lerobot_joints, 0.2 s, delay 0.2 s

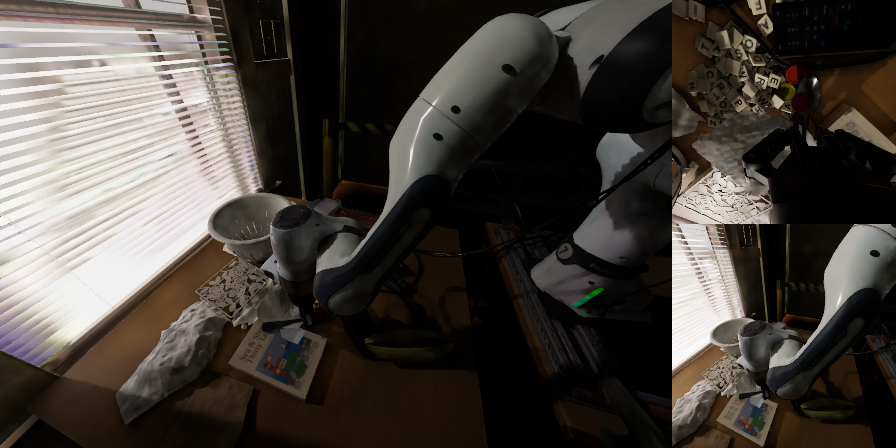R joints 21 52 -3 -96 3 149 -16, 624 213 21, 0 1 -100, -55 84 1, 25. Camera 476 481 596, 20 -74 -64, -97 -26 1
{"j1.pos": 21.2, "j2.pos": 51.8, "j3.pos": -2.8, "j4.pos": -96.5, "j5.pos": 3.4, "j6.pos": 148.6, "j7.pos": -15.5, "grip.pos": 29}

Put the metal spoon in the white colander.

{"j1.pos": 21.8, "j2.pos": 51.5, "j3.pos": -3.3, "j4.pos": -96.8, "j5.pos": 3.2, "j6.pos": 148.6, "j7.pos": -15.1, "grip.pos": 0}
